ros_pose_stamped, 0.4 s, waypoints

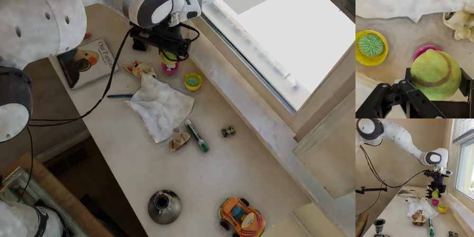R 667 19 80, 0 0 -100, -23 97 0, 62. Camera 234 -392 812, 33 30 -90, 65 -76 -1
pose: {position: {x: 0.6667, y: 0.0188, z: 0.0800}, orientation: {x: 0.116, y: -0.993, z: 0.000, w: 0.000}}
gripper: {position: 0.0621}

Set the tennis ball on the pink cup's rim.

pose: {position: {x: 0.6668, y: 0.0206, z: 0.0545}, orientation: {x: 0.117, y: -0.993, z: -0.001, w: 0.000}}
gripper: {position: 0.0468}
